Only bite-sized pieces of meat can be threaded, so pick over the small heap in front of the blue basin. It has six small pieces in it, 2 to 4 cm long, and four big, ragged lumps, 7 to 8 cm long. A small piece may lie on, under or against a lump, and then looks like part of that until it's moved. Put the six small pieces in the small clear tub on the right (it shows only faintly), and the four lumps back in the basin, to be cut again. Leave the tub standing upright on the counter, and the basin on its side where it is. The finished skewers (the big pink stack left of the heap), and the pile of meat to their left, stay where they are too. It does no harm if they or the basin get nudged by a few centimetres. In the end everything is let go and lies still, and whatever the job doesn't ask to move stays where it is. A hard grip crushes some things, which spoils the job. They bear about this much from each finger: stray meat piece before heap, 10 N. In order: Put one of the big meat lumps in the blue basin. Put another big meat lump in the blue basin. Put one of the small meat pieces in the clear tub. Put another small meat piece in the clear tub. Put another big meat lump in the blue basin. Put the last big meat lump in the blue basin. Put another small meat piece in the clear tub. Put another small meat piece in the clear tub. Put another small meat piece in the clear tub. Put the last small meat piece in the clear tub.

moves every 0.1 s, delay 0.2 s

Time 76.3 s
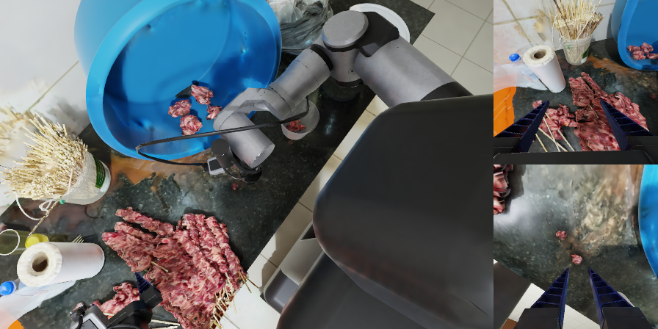C574 R501709307500600500479500598040e547618341 L427668230449558563580504561103e509641144

R501513499
R500513499
R501512499
R501509499
R501508499
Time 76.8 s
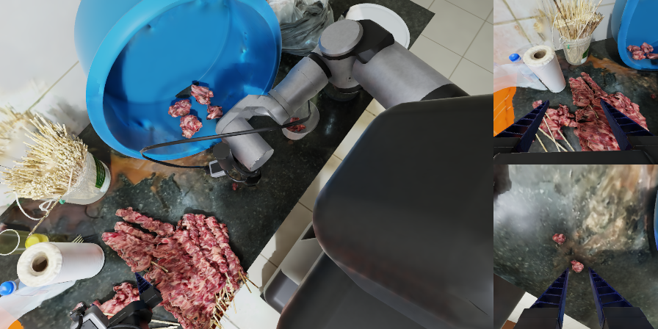C574 R501715307500600500480500598040e547621339 L427668230449558563580504561103e509641144

R500505499500499500460
R500502499500499500460
R500501499500500500474
R500501499500500500484
R500500499500500500484
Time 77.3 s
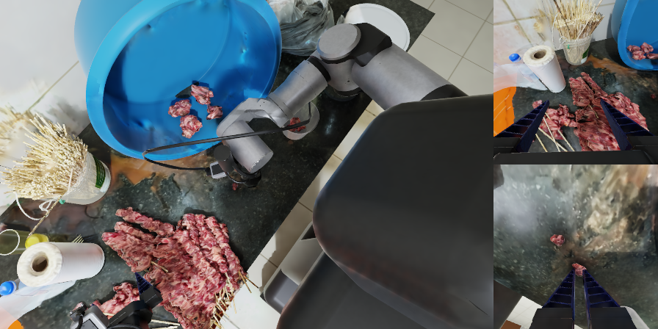C574 R502717307500600500479500598016e547622339 L427668230449558563580504561103e509641144

R500500499500500500484
R500494500
R500488500
R499485501
R500485500
R500484500
R499484501
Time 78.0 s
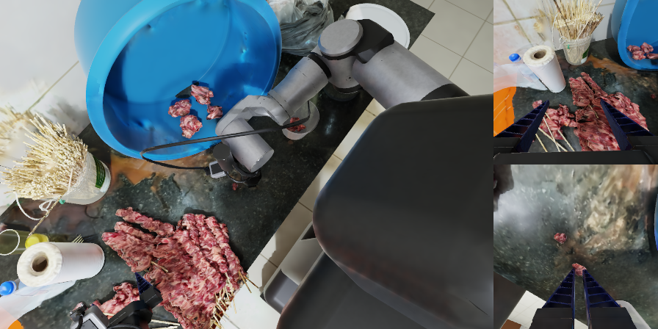C574 R502712306501600500479500598016e547620340 L427668230449558563580504561103e509641144

R499490501
R500496501
hold
hold
hold
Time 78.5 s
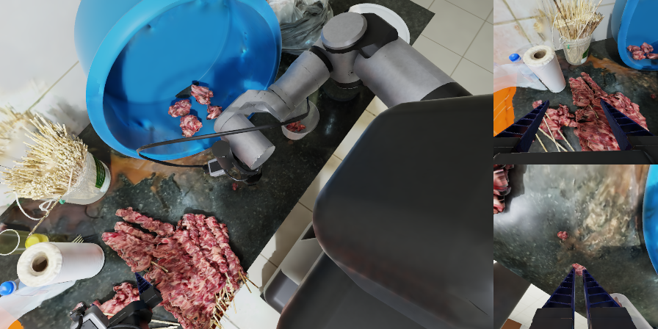C574 R502708306500600500479500598016e549617342 L427668230449558563580504561103e509641144

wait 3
R502497503499501500490e505499503
R508492510497504500490e517499509
R517484520494507500490e533497516
R525476530493508500490e547493521
R532469540495509501490e557488520
R539464545497509502490e564482517
R545460547499507502490e566475512
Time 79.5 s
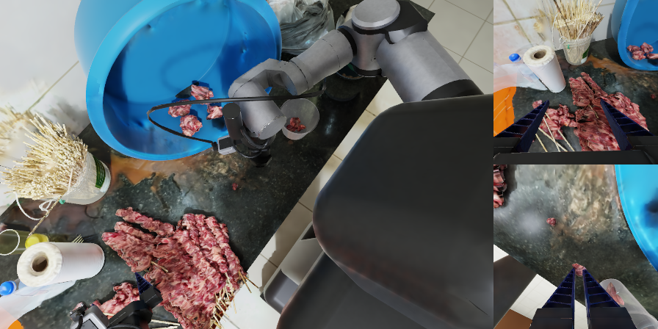C574 R512698319500600491491508599016e566613348 L427668230449558563580504561103e509641144

R548458545503504501490e562470505
R547459540505502500490e553467500
R542464531506500499490e543468496
R534472522506499498490e530474495
R521483511504499498490e516484496
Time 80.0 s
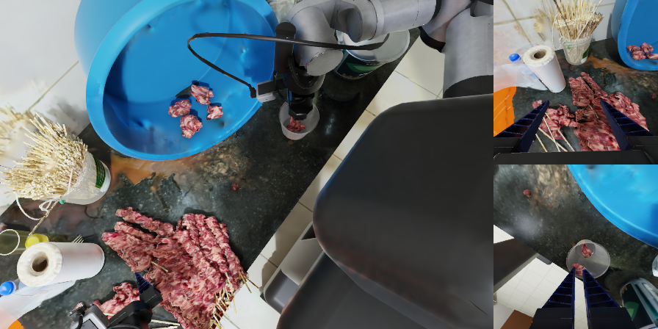C574 R535677341498600497498503600016e593600351 L427668230449558563580504561103e509641144

R508494504e505494498
hold
hold
hold
hold
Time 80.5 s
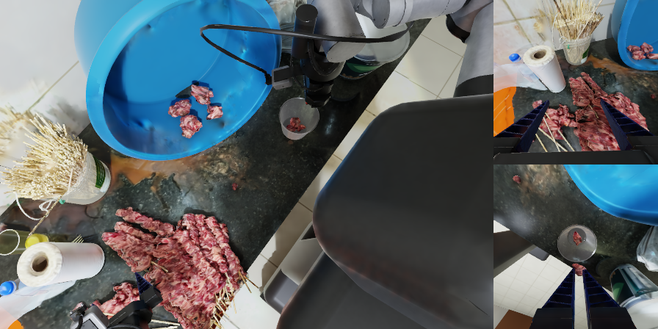C574 R541673344500600500497500600016e599597350 L427668230449558563580504561103e509641144

R499510501e499506500
R496534504499501500490e496520501
R495563503e493536499
R500578498e494544496
R506573492499500499490e496541493
R508550492e499527494
R505521495e500511497
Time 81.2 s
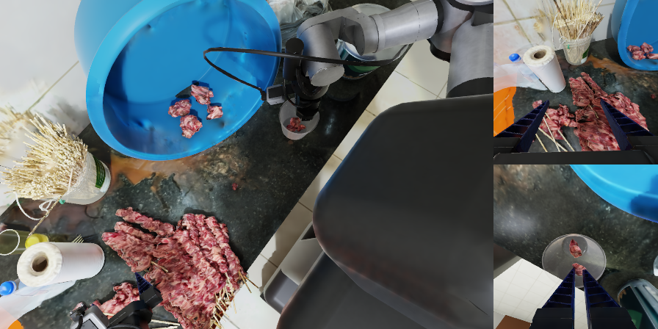C574 R539701345499600501497499600016e597608350 L427668230449558563580504561103e509641144

R500505499
R498501500
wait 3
R499500500500499500514
R499499500500499500508
R500499500500500500505
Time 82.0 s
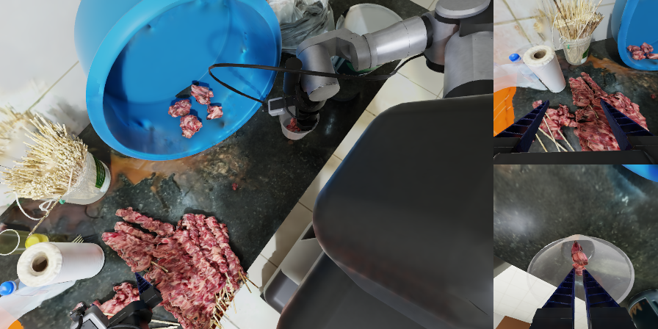C574 R541707344500600500497500600018e597614348 L427668230449558563580504561103e509641144

hold
hold
hold
R498482502e501490502
R496444504500501500500e504468506
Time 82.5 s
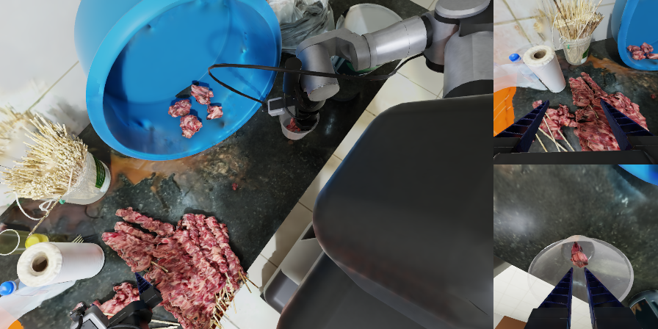C574 R540707344500600500497500600024e597611349 L427668230449558563580504561103e509641144

R496415504e507452507
R499429501502498501500e508459503
R500468500e504482500
R500493500
hold
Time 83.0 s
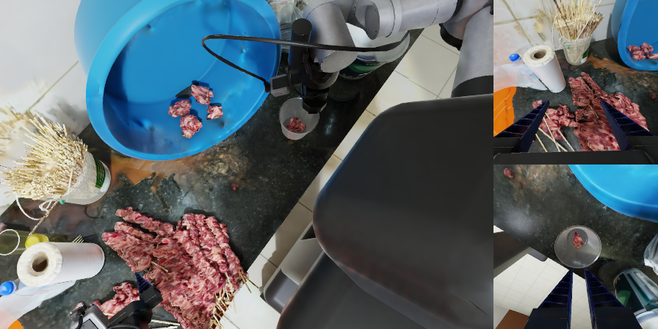C574 R540679344500600500496500600024e598599350 L427668230449558563580504561103e509641144

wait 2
R497502498499500501500e499502500
R487508493497502502500e491509502
R472515484495503503500e479519504
R460521476493503503500e467525504
R452525467493502503500e457528502
R447526460494501502500e447528498
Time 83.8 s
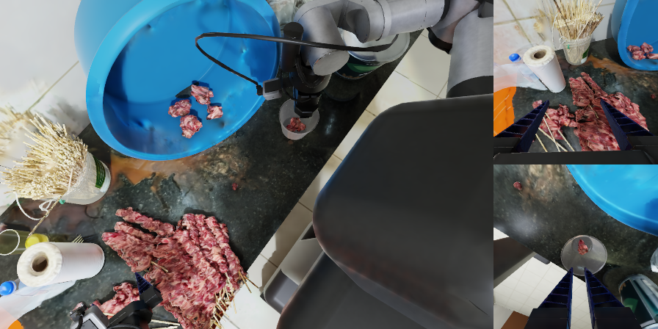C574 R531684338497600493500507600024e590605351 L427668230449558563580504561103e509641144

R445526453494499500500e439525493
R446525450497498499500e433520487
R451524450501496498500e432514480
R457521452504494498500e434507475
R463518458506494498500e439502471
